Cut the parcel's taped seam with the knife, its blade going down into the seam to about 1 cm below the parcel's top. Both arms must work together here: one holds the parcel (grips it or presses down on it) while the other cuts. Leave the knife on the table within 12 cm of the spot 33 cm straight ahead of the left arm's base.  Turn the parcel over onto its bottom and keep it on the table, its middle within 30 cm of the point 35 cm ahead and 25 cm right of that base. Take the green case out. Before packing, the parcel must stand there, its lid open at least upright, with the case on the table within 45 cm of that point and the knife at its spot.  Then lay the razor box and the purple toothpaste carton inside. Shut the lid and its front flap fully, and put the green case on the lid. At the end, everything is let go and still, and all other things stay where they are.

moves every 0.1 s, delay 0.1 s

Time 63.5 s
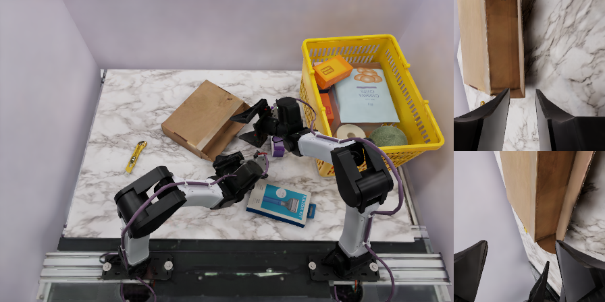C561 R509719393427543554533590472079 L497734369500547588549577459030

hold
L498506507500500501500
L496510514501500501500
L496510514
L496510515
L499507513
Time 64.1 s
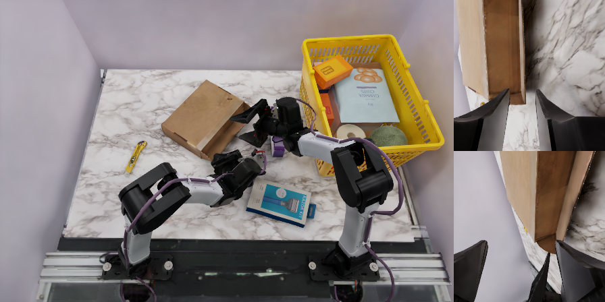C561 R509719393427543554533590472079 L495737372497546589548579461030

L501507512500503499500
L502507508499503499500
L503507506499504499500
L504506506499504499500
L503507507498504498500
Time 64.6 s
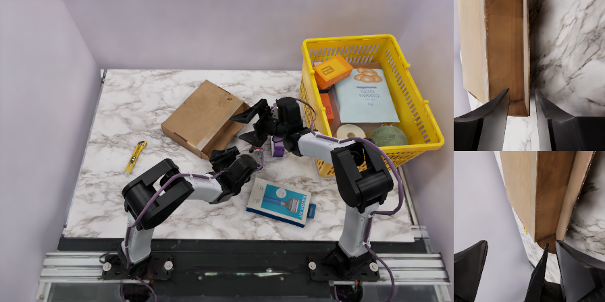C561 R509719393427543554533590472079 L494738376496544590548579463030

L501509507498503499500
L501509507498503499500
L503507505498503499500
L505505502498504498470
L506503501498504498470
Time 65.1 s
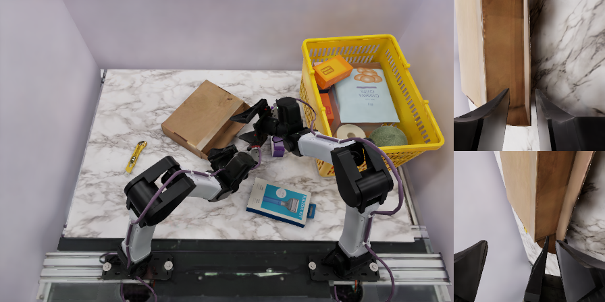C561 R509719393427543554533590472079 L492740379496545589547580462024

L507502500499504498481
L506502500499503498500
L506502500499503498500
L506502500499503498500
L505502500499503498499
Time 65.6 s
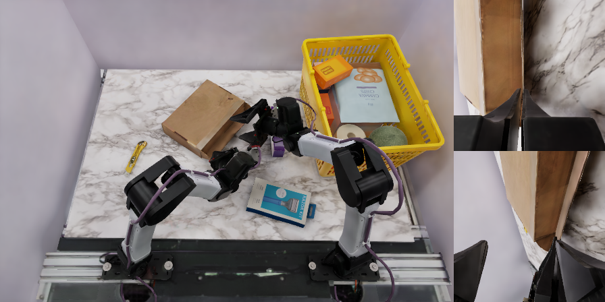C561 R509719393427543554533590472079 L493740379497545589548579462002

L504502499
L502502499
L501502499
L501502499
L500502499
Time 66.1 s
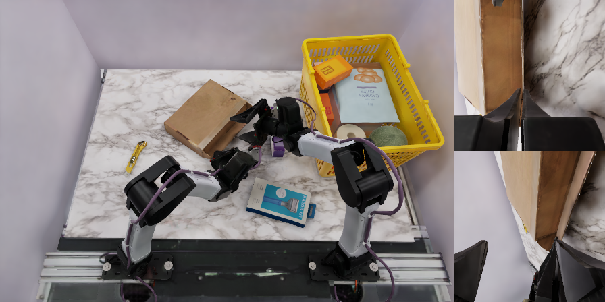C561 R509719393427543554533590472079 L494741379499545589547579460002

L500502499
L499501499
L499501499
L499501499
L499501499
hold
L499501499
L499501499
L499501499
L499501499
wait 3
R500502500501500501500 L498493500
R500503501502500502500 L496485501
R500505501503500503500 L495479501
R500507501503500504500 L495473502
R500508500502500504500 L495470502
R500505500502500504500 L495470503
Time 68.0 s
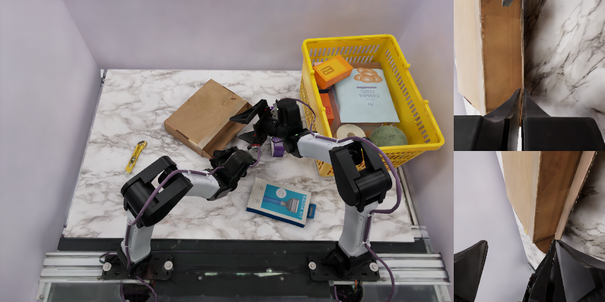C561 R509721393427541555532591475079 L493739379501547588548577458002

R499502500502500504500 L496470504
R499500499502500504500 L496471505502498501499
R499501498501500504500 L496470505503498501499
R499502498500500504500 L496468506503498501499
R499503498500500504500 L497466508504497501499
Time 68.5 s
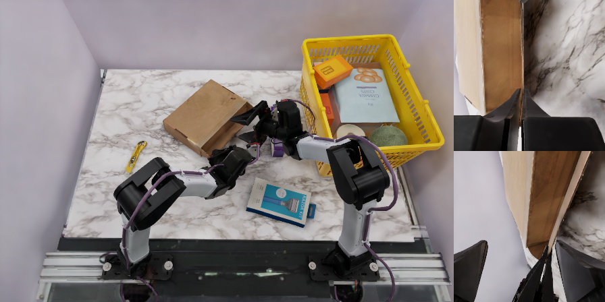C561 R509721394426537557530593478079 L492737378502549587547576456002

R499503498499499504500 L497467508504497501499
R500503497499499503500 L498469508505497501499
R500501497499499503500 L497471508505497500499
R499500496499499503500 L497472508505497500499
R499501496499499503500 L498472508505497500499
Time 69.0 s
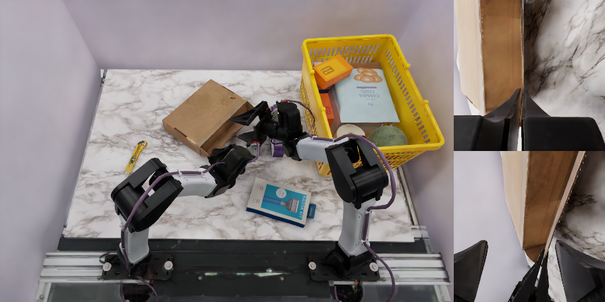C561 R509722395426536557529593478079 L492735378502550586546576455002

R499501495498499502500 L498472508505497500499
R499501496498499502500 L498474508505497500499
R499500497 L497480506505497500499
L497491503503498502499
L497500500
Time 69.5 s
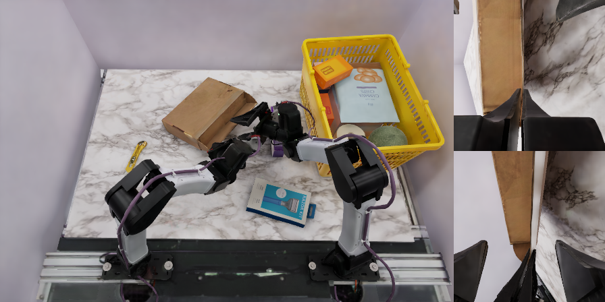C561 R509722394425535557527594477079 L493728380501547588549577459002

L498502500
L498503499
L499503499
L499503499
L500503499
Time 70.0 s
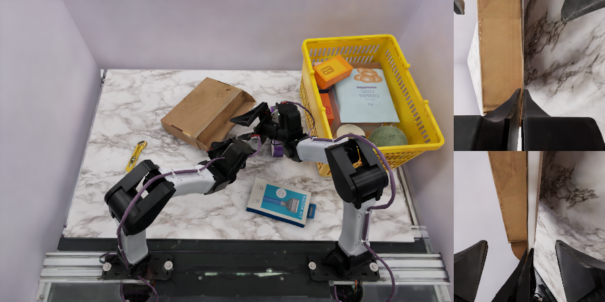C561 R509722393425535556527594477079 L492727381500546589548578460002

L501504499
L501504499
L501504499
L501504499
L501503499
L501503499
L501503500
L500503500
L500503500
L500503500
L500502500
L500502500
hold
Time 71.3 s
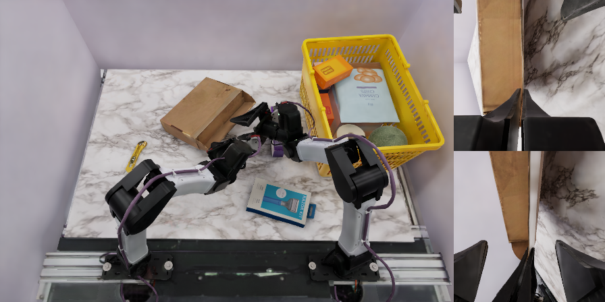C561 R509722393425535556527594477079 L492728381499546589547578460002

hold
R492504508501501502500
R483508515503502503500
R476510523504503505500
R470505529506504506500
R466493530509504507500
R466487530510504507500
R469486529509504506500
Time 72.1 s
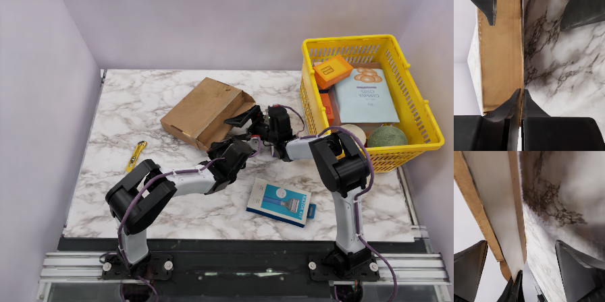C561 R503732399425534557524594476079 L492728381499546589547578460002

R472488527507503505500
R473490525505503503500
R473491523504502502500
R480493518503503501460 L502501499
R488500512501503500460 L504502498498502499499
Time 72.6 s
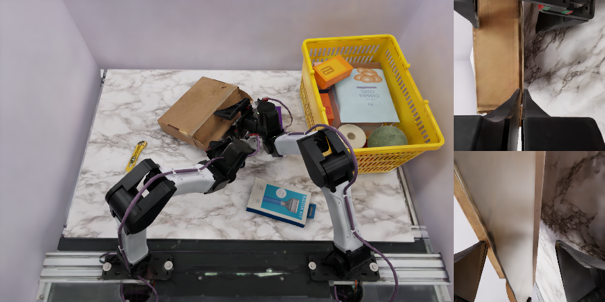C561 R493728407423525559518597483074 L490727382496545589548580462002

R495509507498504498460 L507503497498503498499
R497511507498505497460 L510507495496505497499
R497510507498505497460 L510507495496505497499
R497510507498505497460 L509506495496504497499
R497510507498505497490 L509507495496504497523
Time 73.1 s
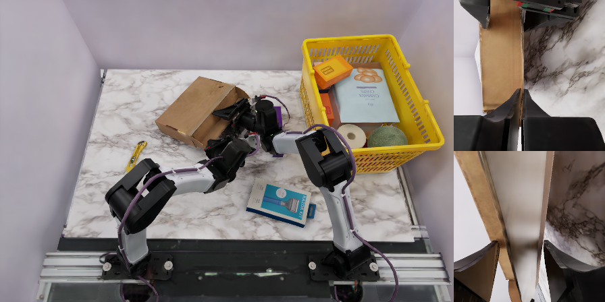C561 R492727408423523559517597485050 L489726382494543590547581465002

R497510507497505497490 L509507495496504497523
R497510507498505497490 L509506495497504497520
R499510505497504497490 L503504497498502499500
R501510503497503497490 L498502499
R502509501497502497490 L496501500
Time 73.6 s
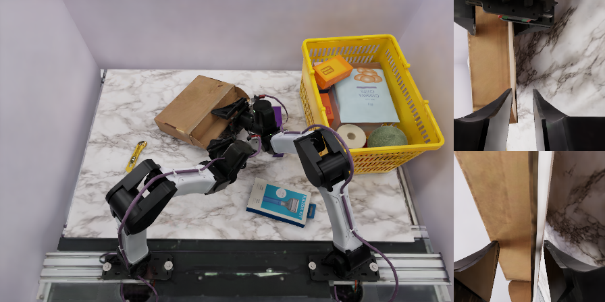C561 R491727410424523561517597484050 L492728381500546589548578460023

R502509501497502497490 L496500500
R502509500498502498490 L499491491
R502509500498501498490 L503482482
R502509500498501498490 L505473475
R502509499498501498490 L507463471
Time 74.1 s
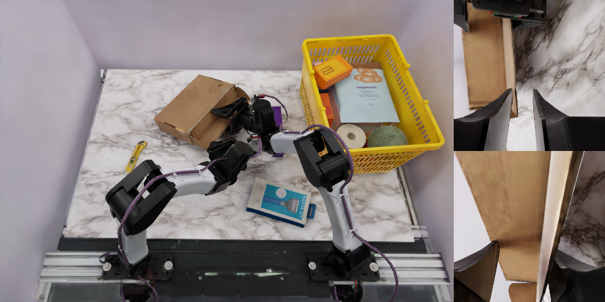C561 R490727410425523562517597484050 L493728378500548588546578457023

R503509499 L493458471501497497500
R503508499 L479458472499496495500
R503508499 L469460472497496493500
R503507499 L473472479498496495500
R503507499 L467486479494498496500
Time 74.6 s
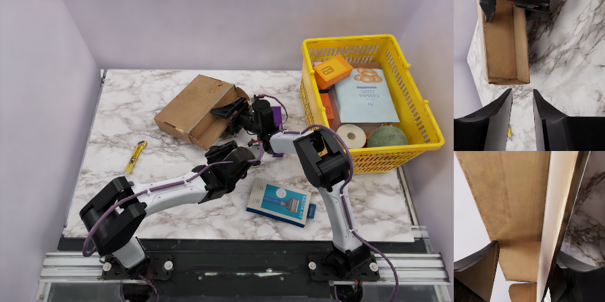C561 R490727410425523562517597484050 L492714367505549587550574455023

R503507499 L462497481490499496500
R503507499 L453499479487499495500
R502507499 L462493485491499495500
R502497499500500501490 L465492485491500493500
R502488499501500503490 L464498484489501493500
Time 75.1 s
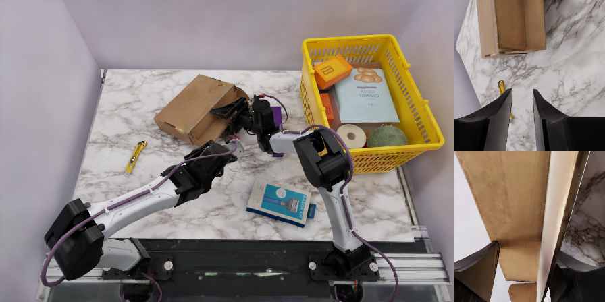C561 R490727410425523562517597484050 L479710361508557582556566450023

R502479499503500504490 L455502482486501493500
R502479499503500504490 L465501486490501495500
R502470497504500506490 L468500485490503494500
R501461494506500507490 L468503484489505495500
R500456493506500508490 L464504484488504495500
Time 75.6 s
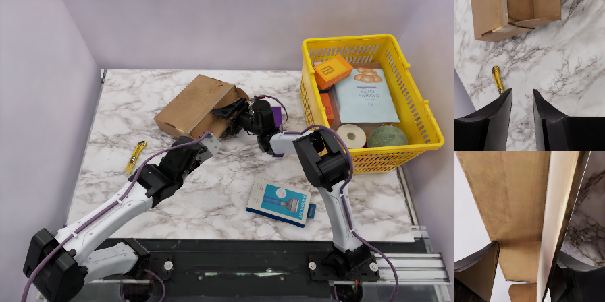C561 R491728410426523563517597484050 L466708357513565575564552444023

R497449483508501509490 L460500483488504494510
R493443473510502509490 L463500481488506493510
R492442471511502510490 L471501484490507494507
R487440464513501509490 L475498485492507494510
R484438459515501509490 L481495487493509494510
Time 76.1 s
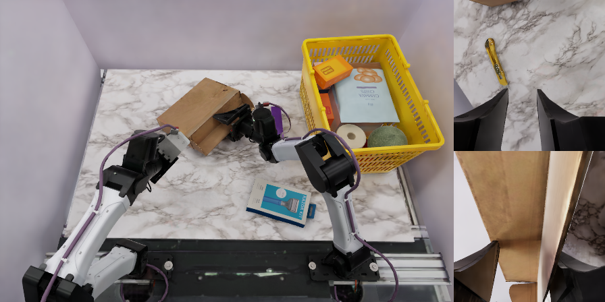C561 R493727404432526569517597481050 L448708353516574566570538440034

R484439466516498510490 L487493491496508495507
R482437466517497510490 L487489494498507496500
R480435463518497510490 L487487494499507495510
R481436468518495510490 L490486496500506496510
R479434460518496510490 L483486496499505496508
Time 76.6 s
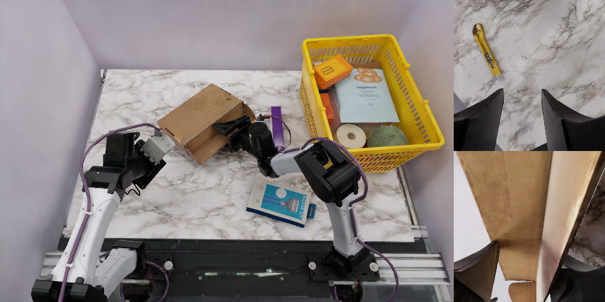C561 R492727393440526576518596481050 L440709349522578558572527436048

R480435472517494511490 L493488497500506497500
R481435468517495511490 L489489497499506496500
R479433462518496511490 L483491495498505495510
R481434467517495512490 L487492496498505496510
R481435475516493513490 L493492498500505497507
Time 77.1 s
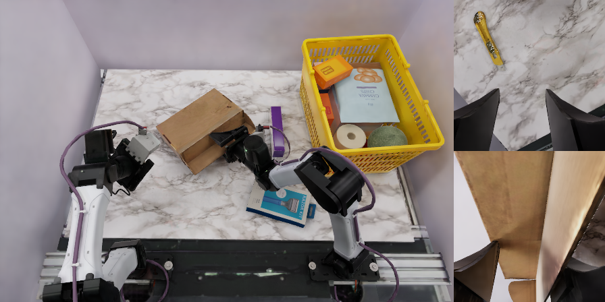C561 R490725384445525580522596484050 L433707347526579555574521436057

R481434472517494513490 L493492497499507496500
R481433468517495514490 L487492496499506495500
R482433469517495514490 L487492498499505496510
R482433478515494514490 L495493499501506498510
R482432474516495515490 L493493496500507496508
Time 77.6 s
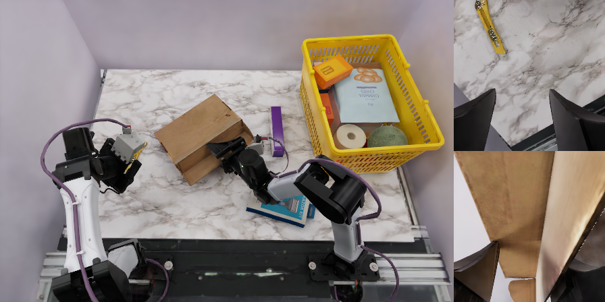C561 R489724375448524582525596488050 L427707345529580552575515436066

R483433478515495515490 L494492497500505496500
R481431466516497515490 L483491495499504494500
R481431473515495516490 L490493497499505496500
R483433480514494517490 L495493498500505496500
R483432478514495517490 L494493497500506496500
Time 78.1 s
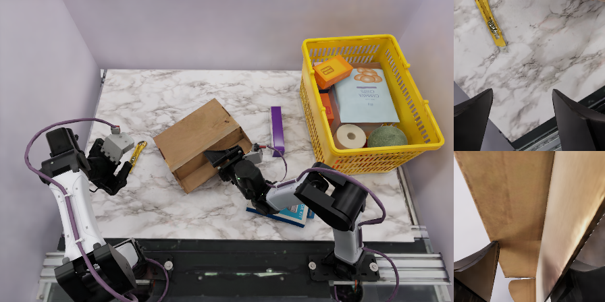C561 R487723368451523584528596490050 L421707343532581550576510435070

R482430468515497517490 L485492493499505493510
R482430470515497518490 L485492495500504494510
R483431477514495518490 L492494496500504495507
R483429475513496519490 L493493494500506494500
R486430481513496520490 L495492495501505495500
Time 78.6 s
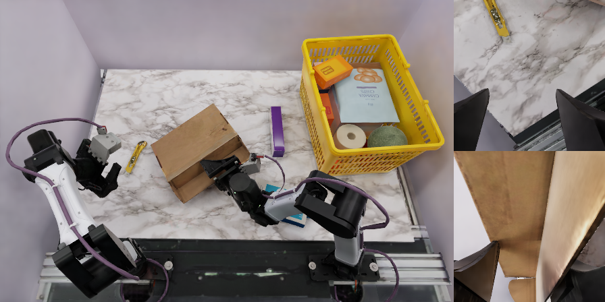C561 R485723360454521586531595494050 L415706342535581547576505435079

R486430483512496520490 L495492498501504496500
R484429480512497521490 L494494496500504495500
R485429484512496522490 L498493497501504495500
R486430486511496522490 L497493498501503495500
R484428476512497522490 L502495499502503496500
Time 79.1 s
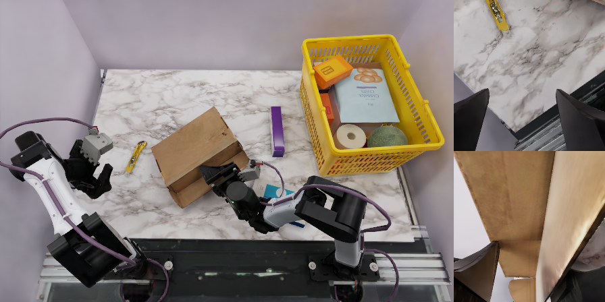C561 R485722355457519588534594496050 L411706340538581545575501434079

R484428479511496522490 L505494500502504497500
R484428481511496523490 L504493501502503497500
R485429489510494524490 L504493502502502497500
R488429496509495524490 L503494502502502498500
R488429496509495525490 L502497501
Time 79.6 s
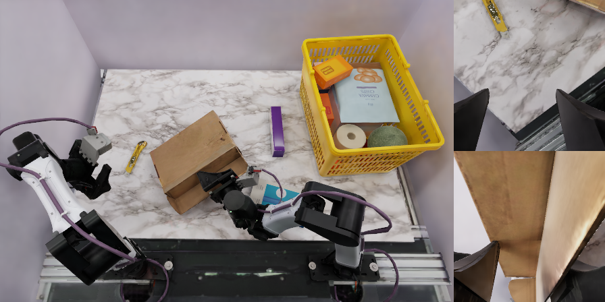C561 R483722350458518589536593498050 L411705340541580545574500432079

R488429496509495525490
R486429482510497524490
R485434472510499522490
R484444459510502519490
R487455455509505515490
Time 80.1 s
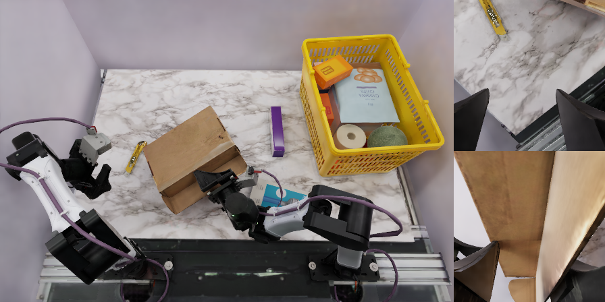C561 R481712345455510589529596504050 L412704340542579545573500432079

R492460462508508513490
R497464479516508494490
R499467495524507474490
R499469505531505457490
R497469506534503448490
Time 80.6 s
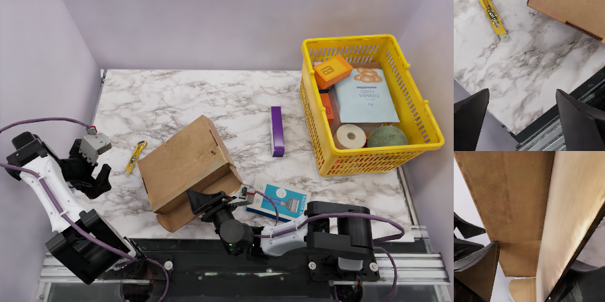C561 R478709333459504591547587517050 L412704340542579545573500432079

R495472502534501441490
R494474499535500438490
R494476498535500436490
R495478499535500435490
R494483500535500433490
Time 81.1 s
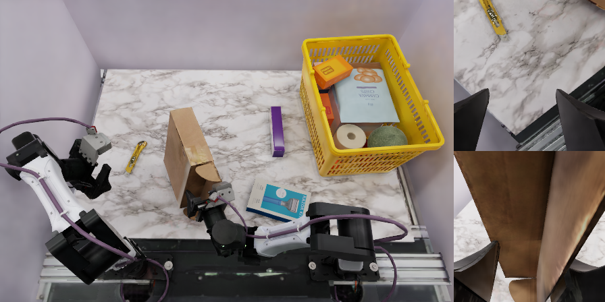C561 R479704334461500592591518538050 L412704340542579545573500432079

R494489500534501431490
R493492500534501430490
R493490499534500431490
R492488499534500431490
R492486499534499433490
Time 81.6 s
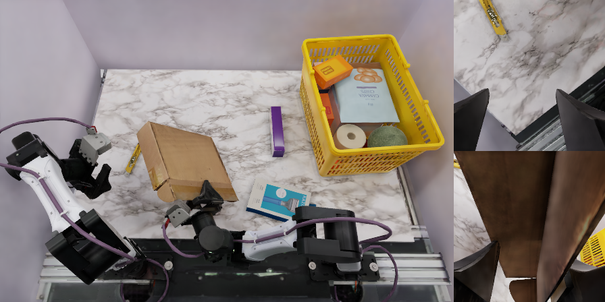C561 R480705334462502592563428527050 L412704340542579545573500432079

R491496498522497449490
R490508498510496465490
R489506497503497483490
R489512497498497490490
R488514497495497494490
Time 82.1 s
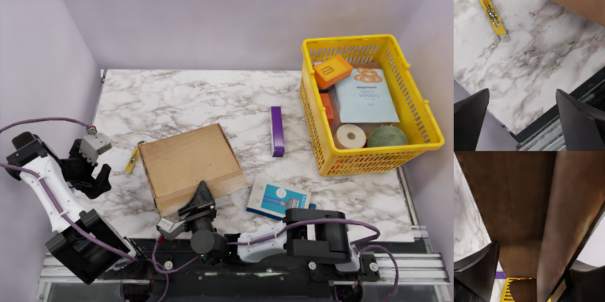C561 R481709334463509592506401512050 L412704340542579545573500432079

R487516497494497496490
R487511497494497500490
R486510498494497502490
R486509498494497504490
R486508498494497505490
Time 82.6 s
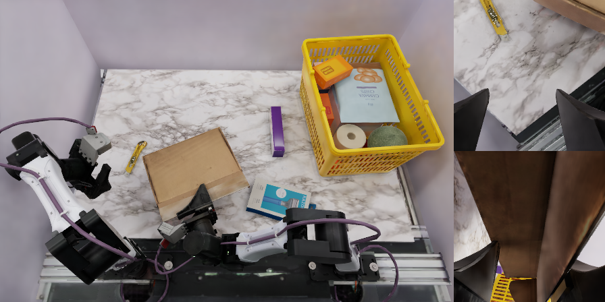C561 R481715334464519592489402516050 L412704340542579545573500432079

R486508498494498506490
R486507499494498506490
R485507499495499506490
R485507500495499506490
R486506500496499507490
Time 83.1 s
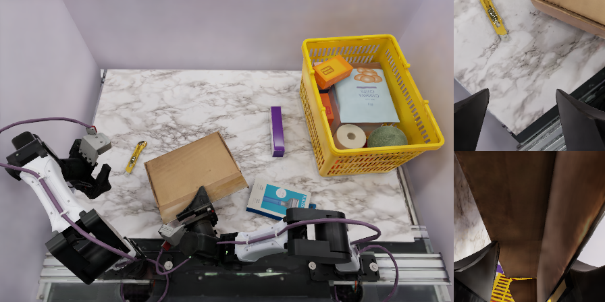C561 R481719333464525590483403520050 L412704340542579545573500432079

R487503500496499508490
R487500500497499510490
R487498501497500511490
R487497501498500511490
R487496501498500511490
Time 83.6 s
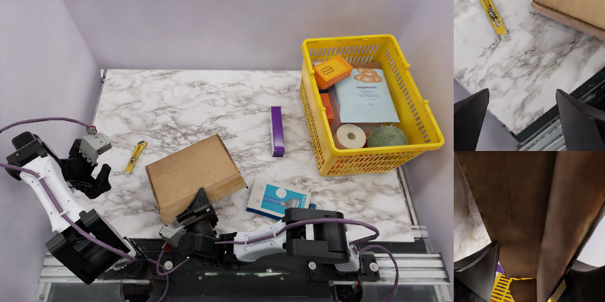C561 R481721333464528589480404522050 L412704340542579545573500432079

R488496501498500510490
R491495501499500509490
R494495501499500507490
R497497501500501504490
R499499501
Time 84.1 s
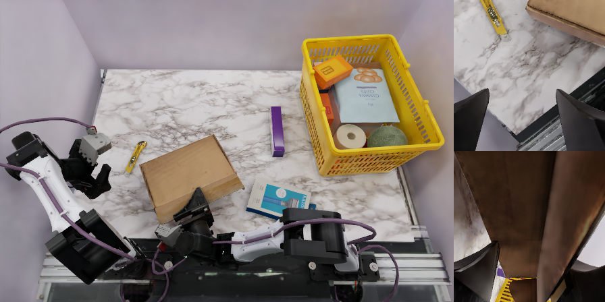C561 R478720333462526589488403523050 L412704340542579545573500432079

hold
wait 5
R505507498499500499490
R508515495
R510522493498500498490
R513529492497500497490
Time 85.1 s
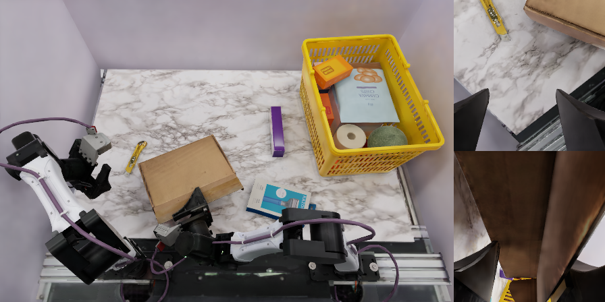C561 R477720333461526589491403524050 L412704340542579545573500432079

R513531493498500496490
R510529493498500497490
R507526493
R506523493
R506518494
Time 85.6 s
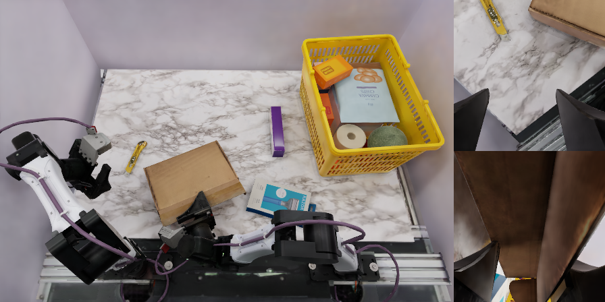C561 R479728333463528589490404526050 L412704340542579545573500432079

R506518494499498497490
R506517494499498496531
R506517494498497496531
R506517494498497495529
R507516494498497495500
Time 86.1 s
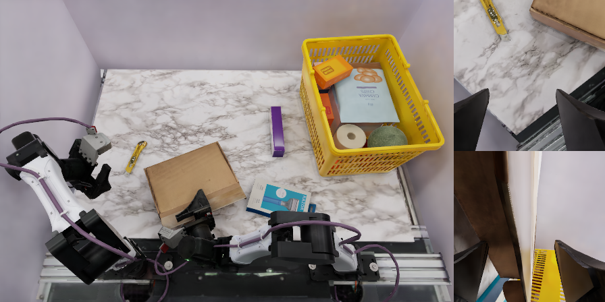C561 R479729333464526589492404525078 L412704340542579545573500432079

R505513494499497496500
R502509495499498497500
R499505497
R495505493495499498500
R493506489492500496500
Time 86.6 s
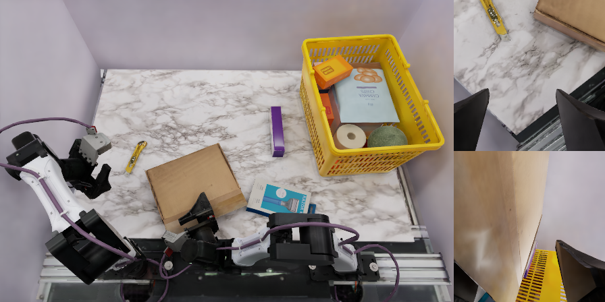C561 R481732331463529588489404526080 L412704340542579545573500432079

R494504485489500495500
R495498482488500495500
R508494487490496497494
R519489493492493499494
R525481498495489504488
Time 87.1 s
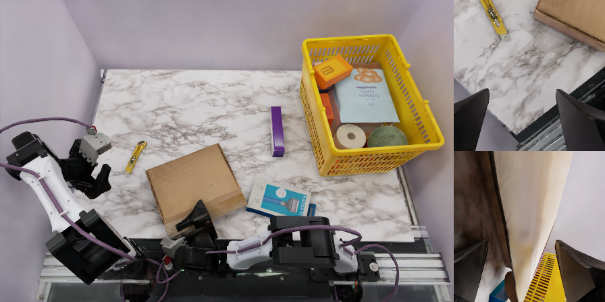C561 R481737326463541583482409537077 L412704340542579545573500432079

R525478501497487507492
R521477504499485510487
R517476506500484511492
R514475507500485512487
R509473506501486512492
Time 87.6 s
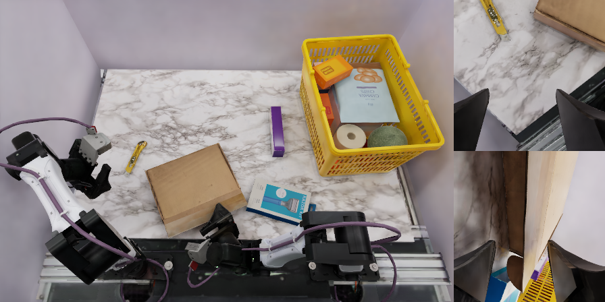C561 R494735324449545574479411540059 L412704340542579545573500432079

R504474504501487512494
R499477503502491509500
R499480504502492508492
R499481504502493507492
R504483505502494506494
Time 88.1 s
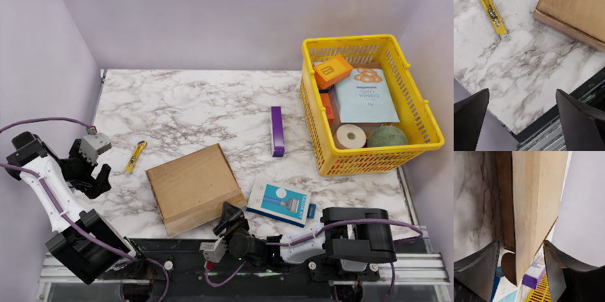C561 R498732324437541566481410539048 L412704340542579545573500432079

R504482505502494506500
R503481505502494506500
R504482504503494506500
R502483505503496505500
R499485504503497505500
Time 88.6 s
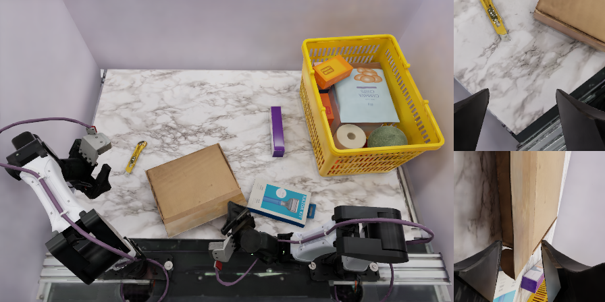C561 R502731324432540562481409538045 L412704340542579545573500432079

R496485504503498504500
R497486504503499504500
R498487505503499503500
R498487505502500503500
R499489504502500503500
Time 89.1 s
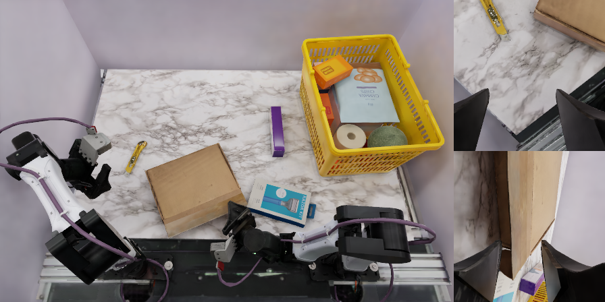C561 R501730325430538561482409537045 L412704340542579545573500432079

R499492503
R499496501
hold
hold
hold
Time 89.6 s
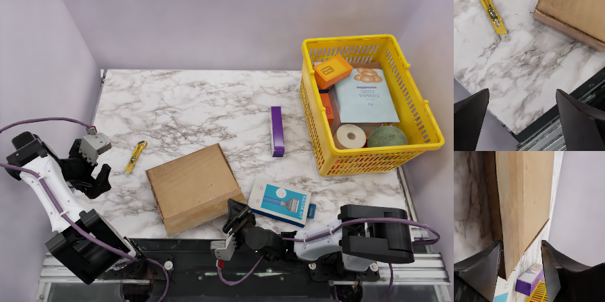C561 R501728325429536561484408536045 L412704340542579545573500432079

R498507506500503500505
R497514511500506500505
R497509511500506500500
R497500508500505500500
R495489505500504502460
R495488504500503503460
